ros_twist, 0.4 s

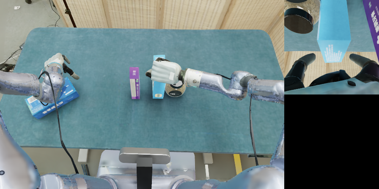R 466 -53 177, 64 2 -77, -3 100 0, 65, tips 3 90 121, -9 145 136, -17 81 89, -32 82 77, -48 76 69. L 496 345 117, 29 -53 -80, 80 59 -10, 95, tips 15 73 134, 26 158 140, 39 79 103, 47 79 80, 66 76 77. Camera 7 -4 849, 46 3 -89, 4 -100 -1

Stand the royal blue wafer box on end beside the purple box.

right_twist: {linear: {x: 0.004, y: -0.126, z: 0.036}, angular: {x: 0.01, y: 0.00, z: -0.25}}
right_gripper: {position: 0.074}
right_thumb: {thumb_x: 0.000, thumb_y: 0.000, thumb_z: 0.000}
right_index: {index_x: 0.000, index_y: 0.000, index_z: 0.000}
right_middle: {middle_x: 0.000, middle_y: 0.000, middle_z: 0.000}
right_ring: {ring_x: 0.000, ring_y: 0.000, ring_z: 0.000}
right_little: {little_x: 0.000, little_y: 0.000, little_z: 0.000}
left_twist: {linear: {x: -0.089, y: 0.100, z: -0.031}, angular: {x: 0.53, y: 0.49, z: -0.07}}
left_gripper: {position: 0.103}
left_thumb: {thumb_x: 0.000, thumb_y: 0.000, thumb_z: 0.000}
left_index: {index_x: 0.000, index_y: 0.000, index_z: 0.000}
left_middle: {middle_x: 0.000, middle_y: 0.000, middle_z: 0.000}
left_ring: {ring_x: 0.000, ring_y: 0.000, ring_z: 0.000}
left_little: {little_x: 0.000, little_y: 0.000, little_z: 0.000}
